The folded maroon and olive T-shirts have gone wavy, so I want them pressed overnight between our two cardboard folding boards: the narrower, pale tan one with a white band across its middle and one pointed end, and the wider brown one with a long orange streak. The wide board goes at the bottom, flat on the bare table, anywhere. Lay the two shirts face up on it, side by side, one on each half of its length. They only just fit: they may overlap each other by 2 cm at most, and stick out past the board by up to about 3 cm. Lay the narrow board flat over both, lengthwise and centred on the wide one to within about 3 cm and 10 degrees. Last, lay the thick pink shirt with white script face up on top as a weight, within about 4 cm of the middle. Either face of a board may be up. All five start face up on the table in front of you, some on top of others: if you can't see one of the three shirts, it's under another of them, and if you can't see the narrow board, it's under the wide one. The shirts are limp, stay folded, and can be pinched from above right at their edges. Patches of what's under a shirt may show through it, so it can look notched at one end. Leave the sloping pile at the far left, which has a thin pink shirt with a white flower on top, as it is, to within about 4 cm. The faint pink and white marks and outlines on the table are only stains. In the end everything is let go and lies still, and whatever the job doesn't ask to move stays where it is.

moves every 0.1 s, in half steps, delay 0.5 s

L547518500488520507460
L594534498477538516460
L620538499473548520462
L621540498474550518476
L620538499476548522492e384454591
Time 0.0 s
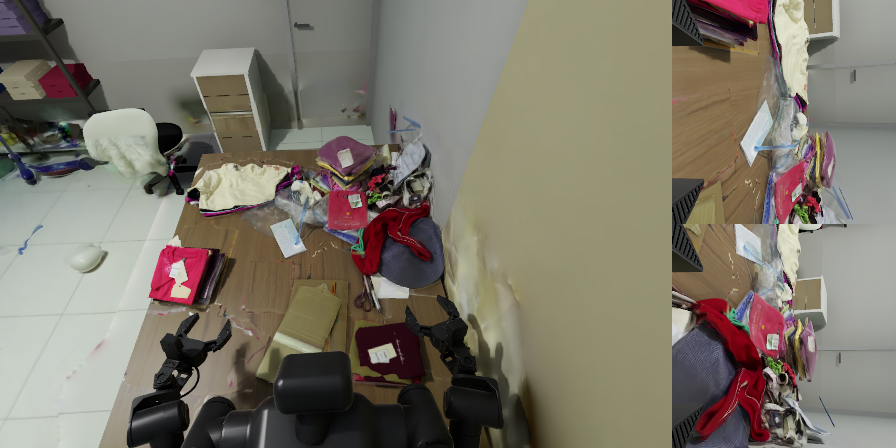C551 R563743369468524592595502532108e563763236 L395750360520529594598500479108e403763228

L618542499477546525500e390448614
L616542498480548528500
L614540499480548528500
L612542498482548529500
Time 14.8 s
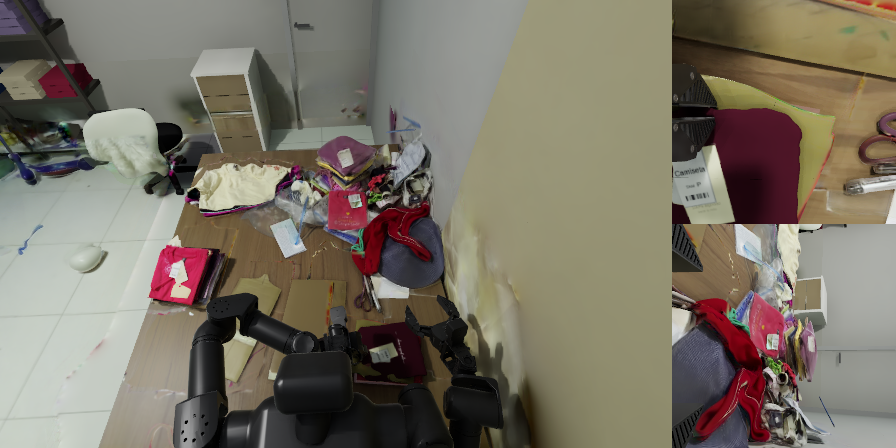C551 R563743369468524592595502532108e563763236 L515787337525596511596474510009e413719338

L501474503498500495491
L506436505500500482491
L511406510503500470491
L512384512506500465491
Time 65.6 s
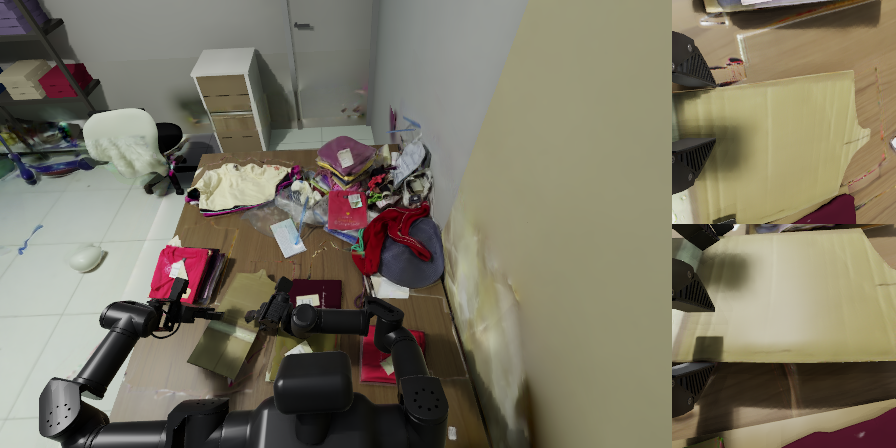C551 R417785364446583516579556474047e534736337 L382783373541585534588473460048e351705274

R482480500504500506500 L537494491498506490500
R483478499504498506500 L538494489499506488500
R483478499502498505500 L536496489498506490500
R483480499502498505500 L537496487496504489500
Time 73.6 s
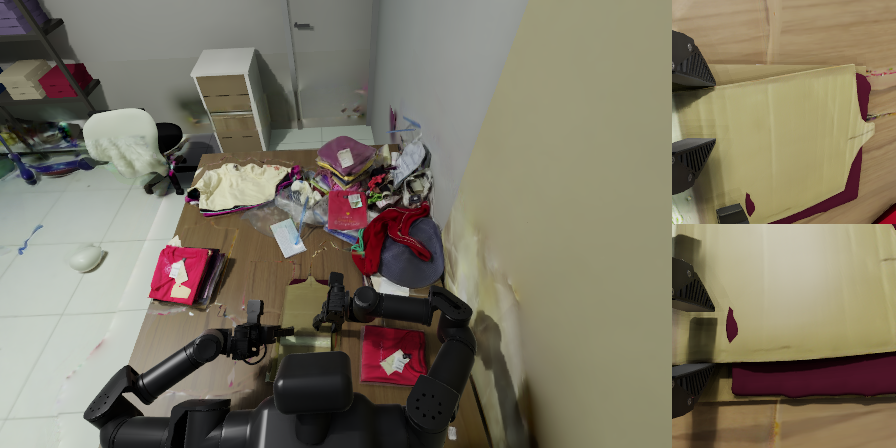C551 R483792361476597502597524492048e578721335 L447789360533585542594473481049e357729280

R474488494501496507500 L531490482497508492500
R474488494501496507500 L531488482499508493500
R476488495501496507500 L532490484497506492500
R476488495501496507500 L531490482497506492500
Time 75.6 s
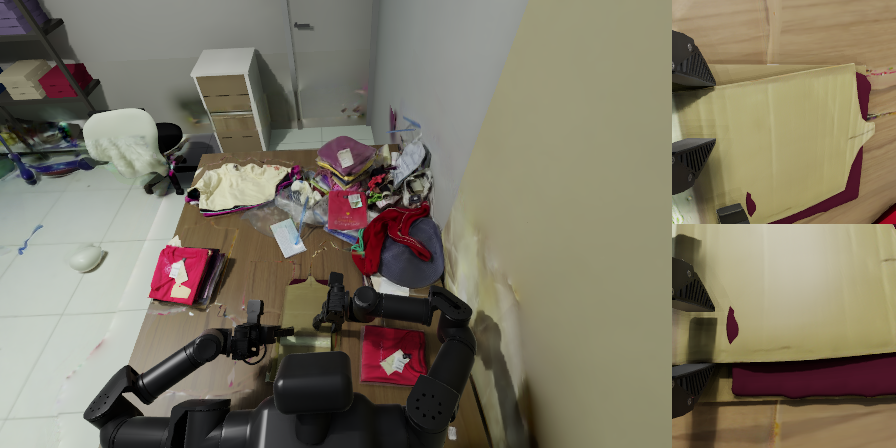C551 R483792361476597502597524492048e578721335 L447789360532585542594473481049e357729280

R476488495501496507500 L531490482498506490500
R475488497501498507500 L531490482497506492500
R475488497501498507500 L531490482499508493500
R476488495501496507500 L531490482497508492500
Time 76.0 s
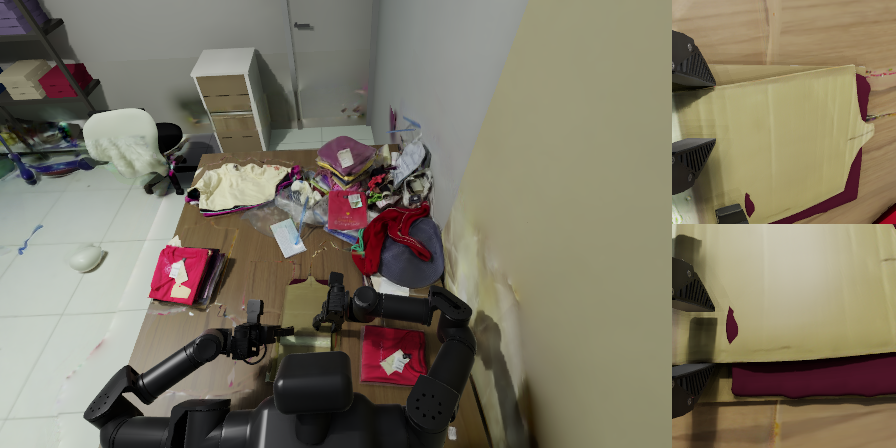C551 R483792361476597502597524491048e578721335 L447789360532585542595473482049e357729280

R476488495501496507500 L532490480497506492500
R476486495501496507500 L531490482498506490500
R476486495501498507500 L531490482498506490500
R476486495501498507500 L531490482497506492500
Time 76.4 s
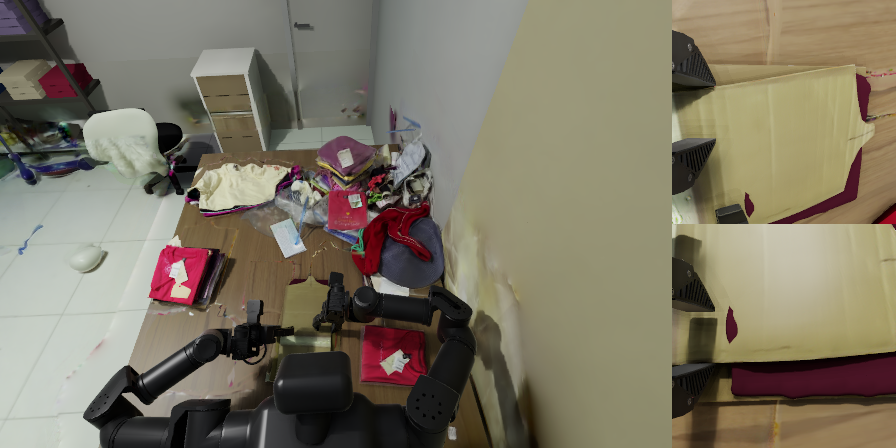C551 R483792361476597502597524491048e578721335 L447789360532585542594473482049e357729280

R476486495501496507500 L531488482497506492500
R476488495501496507500 L531490482497506492500
R476488495501496507500 L531490482497506492500
R476486495501498507500 L531490482497506492500
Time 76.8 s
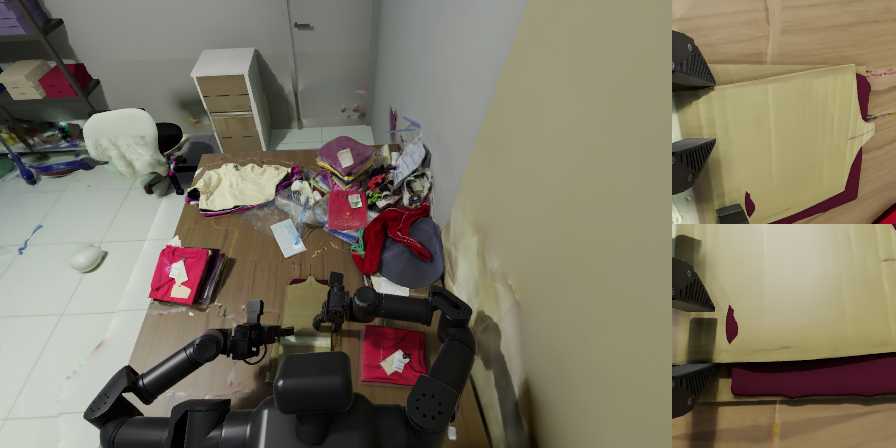C551 R483792361476597502597524492048e578721335 L447789360533585542594473481049e357729280

R476486495501498507500 L531490482497506492500
R476486495501496507500 L531490482498506490500
R476488495501496507500 L531490482498508490500
R476486495501496507500 L531490482499508493500
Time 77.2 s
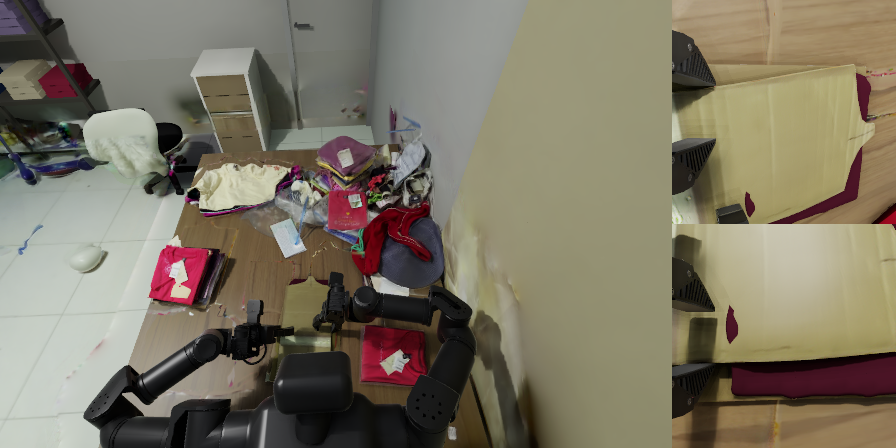C551 R483792361476597502597524492048e578721335 L447789360532585542594473482049e357729280

R476486495501496507500 L531488482499506493500
R476486495501496507500 L531490482497506492500
R475486497501498507500 L531490482497506492500
R475486497501498507500 L531490482497506492500
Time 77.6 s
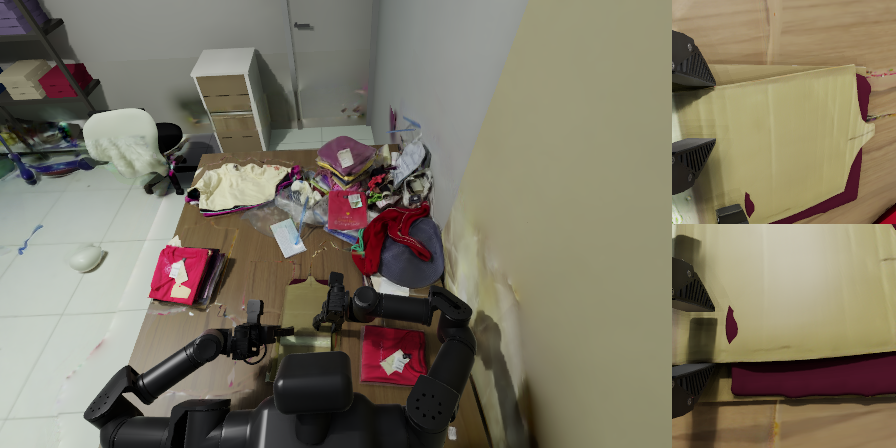C551 R483792361476597502597524492048e578721335 L447789360533585542594473482049e357729280

R476486495501498507500 L531490482498506490500
R476486495501496507500 L531490482498506490500
R476486495501496507500 L531490482497506492500
R476486495501496507500 L531490482497506492500
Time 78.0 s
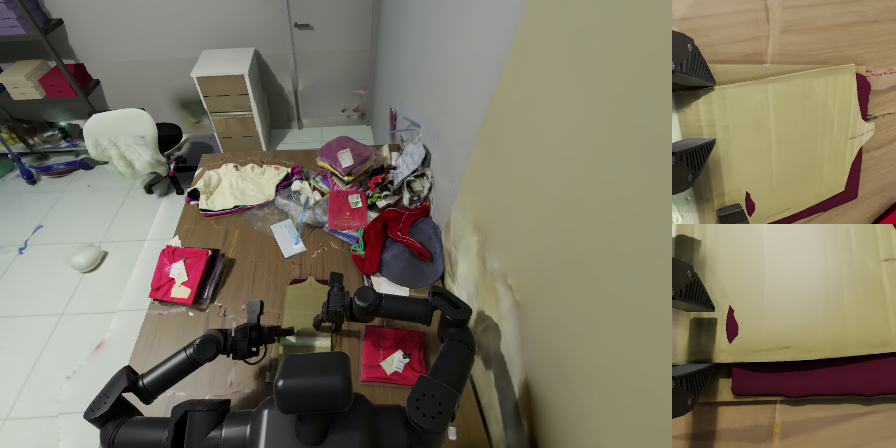C551 R483792361476597502597524492048e578721335 L447789360532585542594473481049e357729280

R475486497503496508500 L531490482497506492500
R475486497503498508500 L531490482497506492500
R476486495501498507500 L531490482497506492500
R476488495501496507500 L531490482498508490500
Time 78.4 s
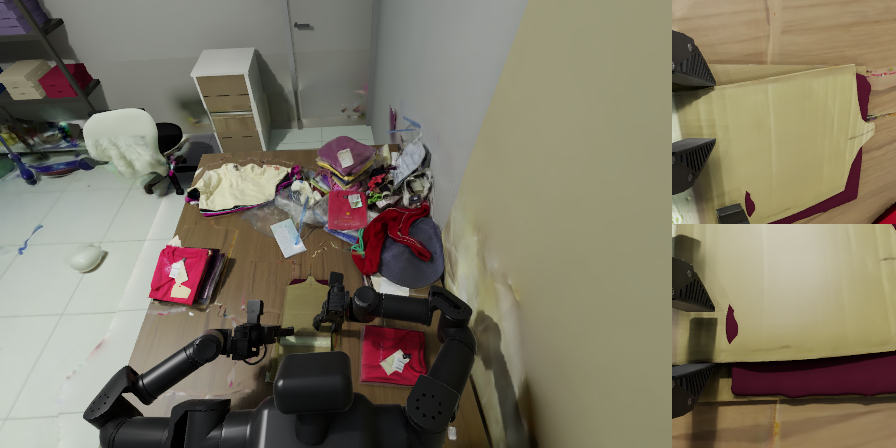C551 R483792361476597502597524491048e578721335 L447789360533585542594473482049e357729280

R476488495501496507500 L531490482498508490500
R493486497501496507500 L506488483497506492490
R506484496501496507500 L485488484497506492490
R508484497501498507500 L483490490500504496491
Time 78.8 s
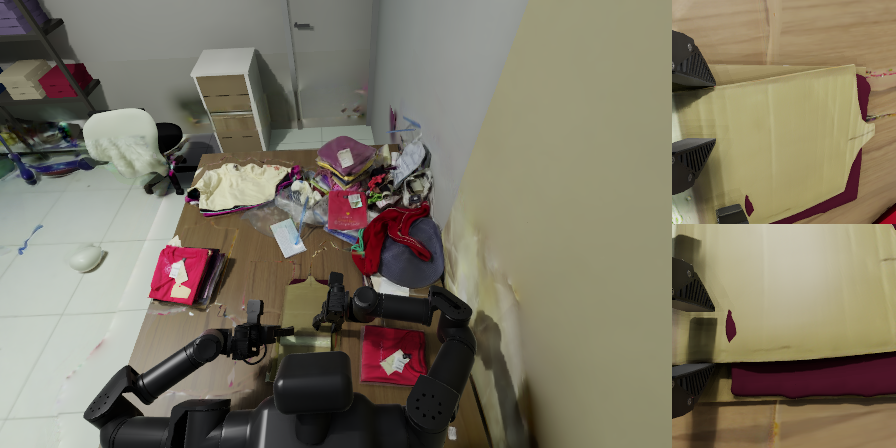C551 R483791361476597502597524492048e578721335 L447789360532585542595473482049e357729280

R507452499 L479458497500500500495
R507420499 L479422499
R501436507504500502514 L483438507
R497474507 L495476506
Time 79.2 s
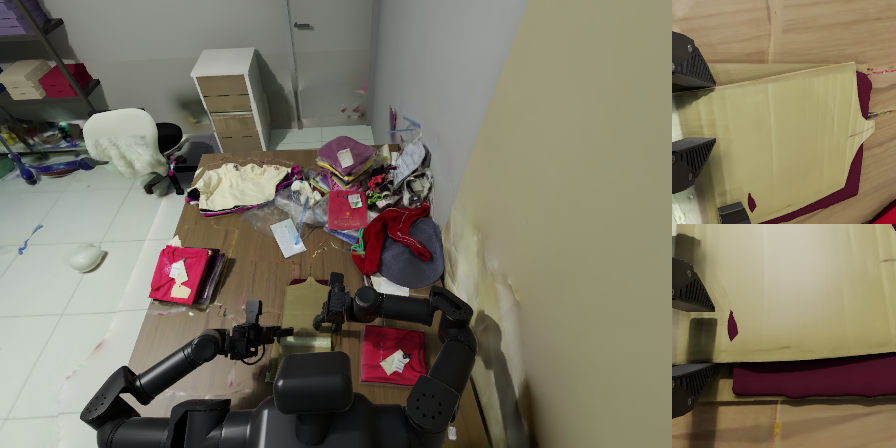C551 R483791361475597502596525493047e579720334 L447788358536584541593470480045e356726279

R498496499500500500496 L502496496
R498498499500498500490 L504496497
R498498499502498501490 L502496496
R498496499 L504496497
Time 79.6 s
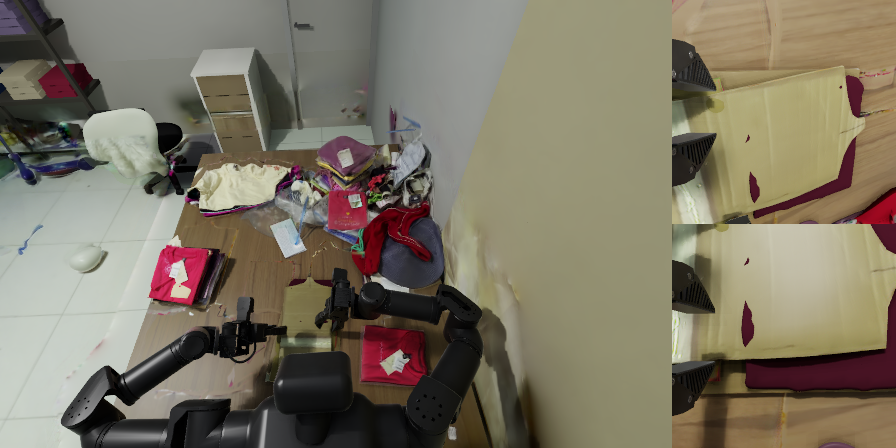C551 R485782360473596501596527493046e582717334 L443780358537584540593468480039e353717277

R498498499 L501498498
hold
hold
R495496502e500502500
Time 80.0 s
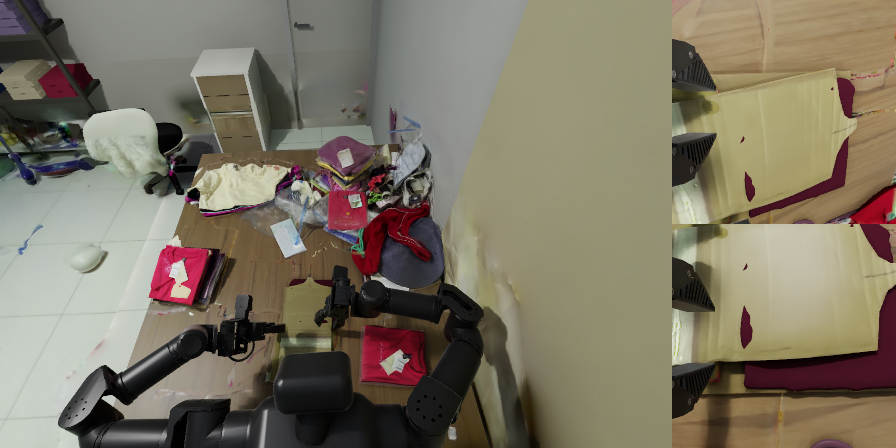C551 R485780360473596502596527493047e582716334 L442778358537584540593469480039e353716277

R479490501504498506500e497506501
R457482502508494515500e494514499
R437472497511488523500e493524497
R420458495515486529500e488532497
R407442496520484536500e487538494
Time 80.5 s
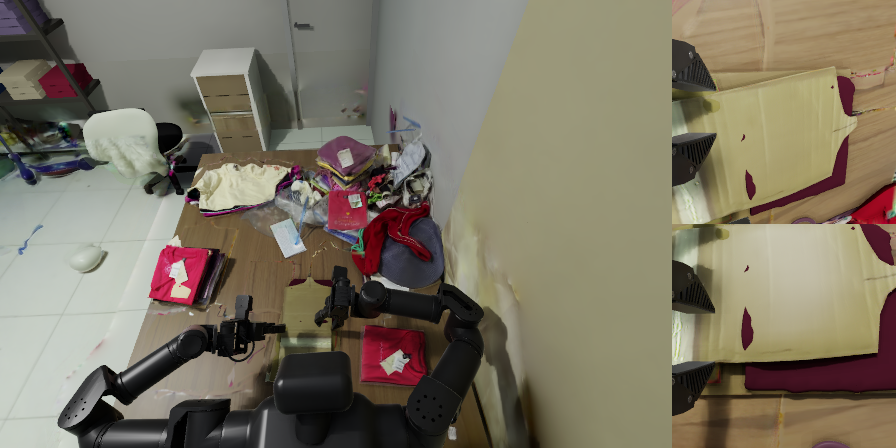C551 R485780360473596502596527494045e582716334 L443778358537584540593469479039e353716277

R400424492524484542500e485546490
R396406490526484548500e484552488
R399386489528484553500e481558484
R411368491531484557500e480562477
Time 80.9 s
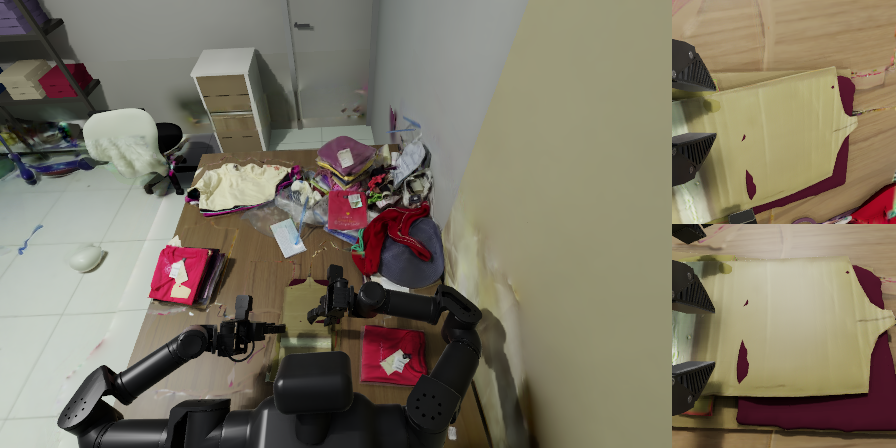C551 R475775362461592508592539501045e581719333 L443778358537584540593469479039e353716277

R430352493532488558500e481566471
R453342500534492558500e480570464
R480334504539496558500e480572457
R511338514540504556500e483572448
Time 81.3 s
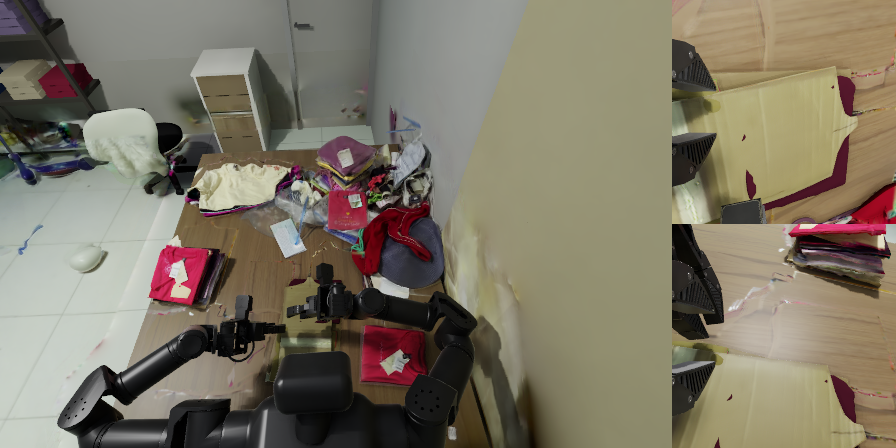C551 R455758362433573518575564520045e578728331 L443778358537584540593469479039e353716277

R542348520541510553500e484572439
R571366527542514547500e484572431
R596388535543520540500e486568422
R615414542541528531500e488564414
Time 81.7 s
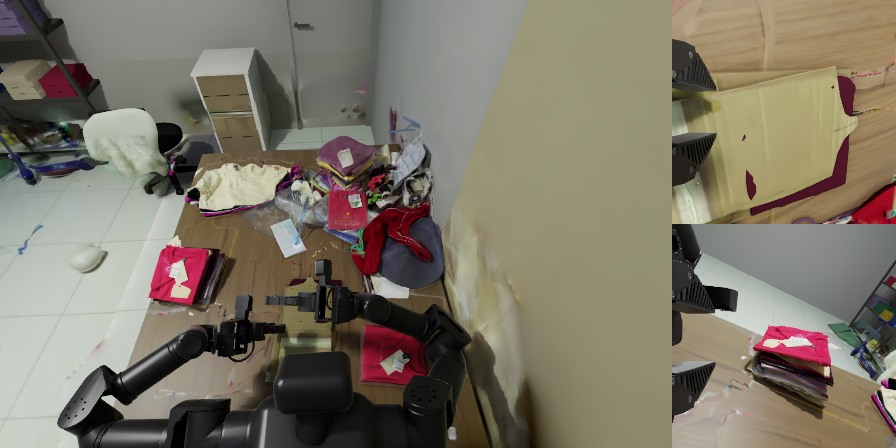C551 R442726362409534525542579545045e574741326 L443778358537584540593469479039e353716277

R630446544539534521500e487558407
R640474545534538512500e488554399
R647508545529542500500e491546394
R648534542524544491500e492536390
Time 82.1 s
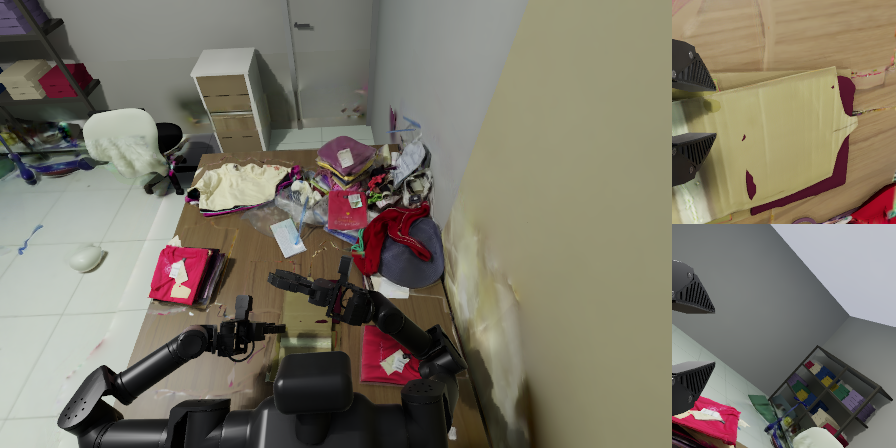C551 R451696366407490535518571568045e571754314 L443778358537584540593469479039e353716277

R649560536518544482500e492528386
R646582529509544476500e492520386
R644596522501544470500e492510387
R643608511495540464500e492502392
